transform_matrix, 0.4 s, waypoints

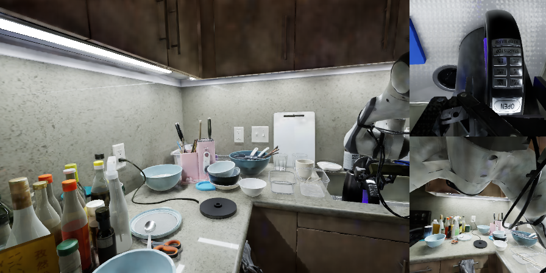R 429 -627 33, 20 -28 -94, 82 58 1, 73. Camera 173 464 419, 80 -58 -15, -59 -81 -4
matrix: -0.541 0.816 0.204 0.429 0.767 0.578 -0.278 -0.627 -0.345 0.006 -0.939 0.033; gripper: 0.073

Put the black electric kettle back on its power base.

matrix: -0.547 0.808 0.220 0.437 0.760 0.589 -0.275 -0.639 -0.352 0.016 -0.936 0.015
